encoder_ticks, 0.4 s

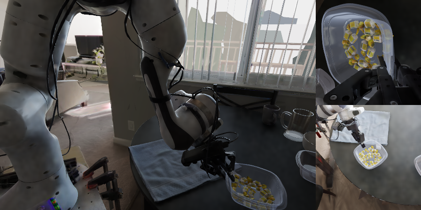R joints -18 25 -7 -129 -112 162 51, 519 -259 83, 34 -53 -78, -44 64 -63, 16. Camera 55 -508 557, 51 76 -40, 83 -55 0
1841,2331,1964,582,775,3892,2623,16

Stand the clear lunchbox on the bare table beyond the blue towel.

1849,2313,1953,566,782,3903,2617,0
